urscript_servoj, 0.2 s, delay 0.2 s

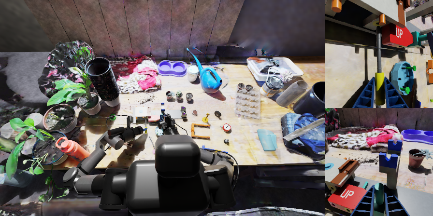R joints -31 -31 55 -112 32 54 -20, 481 6 83, 91 33 -26, 34 -94 -1, 14. L joints -11 57 -21 -120 67 41 45, 393 128 40, 51 -60 -62, 1 -71 70, 14. Camera -89 27 1154, 51 -2 -86, -3 -100 1
servoj([-0.5336, -0.5496, 0.9662, -1.9602, 0.5585, 0.9355, -0.3519]) # right
rq_move(220) # right
servoj([-0.1850, 0.9879, -0.3708, -2.0900, 1.1661, 0.7205, 0.7874]) # left
rq_move(220) # left

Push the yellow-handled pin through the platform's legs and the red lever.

servoj([-0.6223, -0.5125, 0.9304, -1.7914, 0.5214, 0.8395, -0.3253]) # right
rq_move(255) # right
rq_move(255) # left
